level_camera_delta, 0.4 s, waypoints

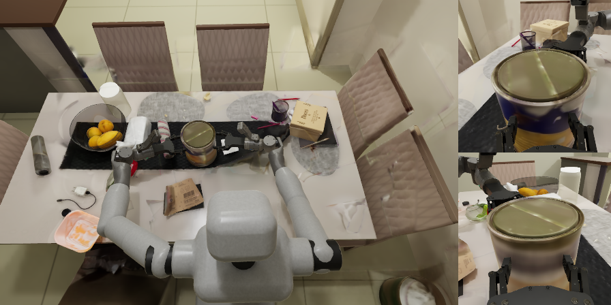R -60 1065 651, -98 9 15, 15 0 99, 71. L -230 1061 631, 88 24 41, 42 0 -91, 71. Camera 1220, 0 88 48, 100 0 0

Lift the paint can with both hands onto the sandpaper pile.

R497501499500500500501 L502501499500500500501
